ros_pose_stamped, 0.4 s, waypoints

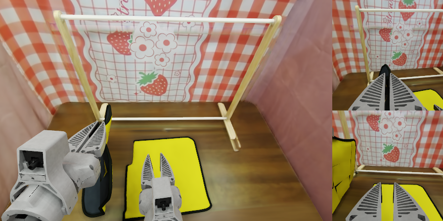R 412 25 120, 94 11 -33, 12 -99 -1, 32. L 435 171 254, 94 -8 -34, -8 -100 0, 9. Camera 173 18 609, 67 -5 -74, -2 -100 4
right_pose: {position: {x: 0.4116, y: 0.0251, z: 0.1204}, orientation: {x: -0.816, y: -0.046, z: -0.576, w: 0.036}}
right_gripper: {position: 0.0316}
left_pose: {position: {x: 0.4350, y: 0.1708, z: 0.2538}, orientation: {x: 0.818, y: -0.033, z: 0.574, w: 0.024}}
left_gripper: {position: 0.0088}

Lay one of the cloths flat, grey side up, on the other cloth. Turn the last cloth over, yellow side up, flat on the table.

right_pose: {position: {x: 0.3878, y: -0.0831, z: 0.1444}, orientation: {x: -0.816, y: -0.053, z: -0.575, w: 0.037}}
right_gripper: {position: 0.0426}
left_pose: {position: {x: 0.4420, y: 0.0846, z: 0.2327}, orientation: {x: 0.819, y: -0.028, z: 0.573, w: 0.016}}
left_gripper: {position: 0.0000}
